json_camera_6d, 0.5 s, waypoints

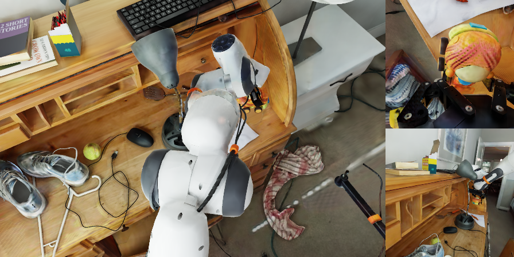R 235 -118 1217, 44 35 83, -19 -86 47, 69. Camera 1311, 0 -49 -87
{"arm": {"position": [0.235, -0.118, 1.217], "rotation": [-0.877, 0.365, 0.313, -0.193, -0.863, 0.467], "gripper": 0.069}}

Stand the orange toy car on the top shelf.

{"arm": {"position": [0.195, -0.117, 1.051], "rotation": [-0.558, 0.830, 0.022, -0.763, -0.523, 0.380], "gripper": 0.029}}
